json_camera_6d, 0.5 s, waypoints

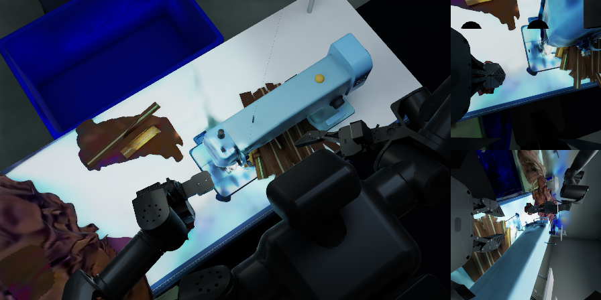R 201 15 1496, -86 23 45, -8 -94 32, 54. L -98 174 1522, 16 26 95, 38 88 -30, 0. Camera 1531, 0 -33 -95
{"right": {"position": [0.201, 0.015, 1.496], "rotation": [-0.496, -0.244, -0.833, -0.079, -0.943, 0.323], "gripper": 0.054}, "left": {"position": [-0.098, 0.174, 1.522], "rotation": [0.912, -0.408, -0.040, 0.378, 0.875, -0.301], "gripper": 0.000}}

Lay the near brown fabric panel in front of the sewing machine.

{"right": {"position": [0.201, 0.015, 1.496], "rotation": [-0.497, -0.245, -0.832, -0.078, -0.943, 0.324], "gripper": 0.055}, "left": {"position": [-0.105, 0.170, 1.475], "rotation": [0.909, -0.416, -0.033, 0.388, 0.871, -0.301], "gripper": 0.066}}
